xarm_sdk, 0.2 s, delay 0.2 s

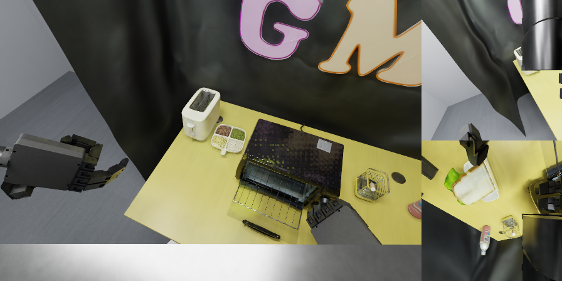R 141 -398 175, -10 -73 -68, -91 34 -24, 115, tips -104 -18 159, -174 -140 145, -154 -164 147, -52 -80 41, -34 -101 42. L 354 402 364, 90 29 -33, 29 -96 -4, 163, tips -105 6 160, -199 182 118, -177 207 118, -47 84 40, -29 104 40. Base. Camera 36 0 850, 59 0 -81, 0 -100 0
right.set_servo_cartesian([140.9, -398.2, 174.9, -160.7, -44.0, -124.3])
right.set_gripper_position(601)
right.move_thumb(-103.7, -18.4, 159.4)
right.move_index(-174.5, -139.7, 145.4)
right.move_middle(-153.6, -163.6, 147.0)
right.move_ring(-51.6, -80.0, 40.8)
right.move_little(-34.3, -101.0, 42.1)
left.set_servo_cartesian([353.7, 402.5, 363.9, -173.3, -70.8, 10.7])
left.set_gripper_position(824)
left.move_thumb(-105.0, 6.0, 160.2)
left.move_index(-199.0, 182.0, 118.2)
left.move_middle(-177.3, 207.1, 118.5)
left.move_ring(-47.0, 83.9, 40.0)
left.move_little(-28.7, 103.7, 40.2)
base.move(0.0, 0.0, 0.0)

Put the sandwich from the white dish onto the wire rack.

right.set_servo_cartesian([133.8, -418.9, 170.0, -156.6, -47.8, -136.8])
right.set_gripper_position(636)
right.move_thumb(-103.2, -14.8, 160.3)
right.move_index(-181.2, -145.4, 142.3)
right.move_middle(-160.3, -169.8, 143.8)
right.move_ring(-51.7, -80.1, 40.7)
right.move_little(-34.6, -101.2, 41.5)
left.set_servo_cartesian([353.8, 402.5, 364.1, -173.5, -70.9, 10.7])
left.set_gripper_position(821)
left.move_thumb(-105.0, 5.9, 160.2)
left.move_index(-199.1, 182.1, 118.1)
left.move_middle(-177.4, 207.1, 118.4)
left.move_ring(-47.0, 83.8, 40.0)
left.move_little(-28.9, 103.8, 39.9)
